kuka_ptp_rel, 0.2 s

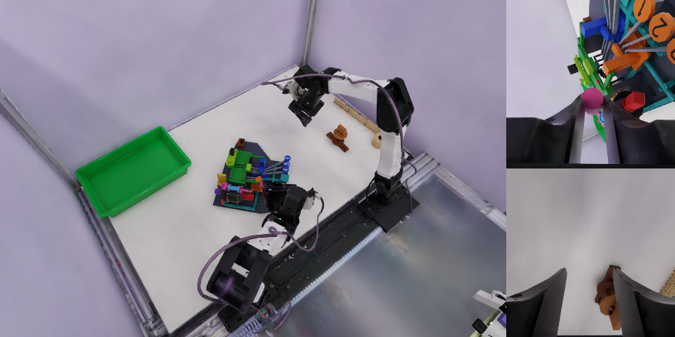R joints 6 106 88 -50 6 -11, 402 -281 113, 35 -5 -94, 26 -95 15, 54. L joints -67 74 28 15 -34 76, 242 52 138, 79 -44 -43, -35 26 -90, 22. Camera -167 411 1055, 45 -33 -83, -60 -80 0

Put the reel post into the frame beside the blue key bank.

R: PTP_REL {A1 -4.91, A2 2.38, A3 0.49, A4 -3.10, A5 -0.92, A6 0.62}
R: GRIP(54.9)
L: PTP_REL {A1 -0.19, A2 1.88, A3 -3.86, A4 5.79, A5 0.05, A6 2.15}
L: GRIP(0.0)
